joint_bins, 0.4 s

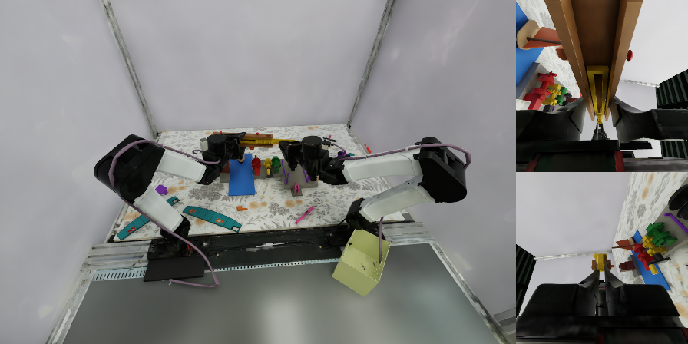R joints 52 62 26 24 41 96, 280 -79 222, 97 18 -15, -14 -5 -99, 10. L joints -37 77 27 43 -19 -98, 341 76 206, 95 -30 -12, 14 5 99, 48. Camera -381 67 707, 73 -6 -69, -8 -100 0

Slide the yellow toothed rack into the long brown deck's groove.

128 122 126 123 128 128 17 128 129 128 130 127 129 14
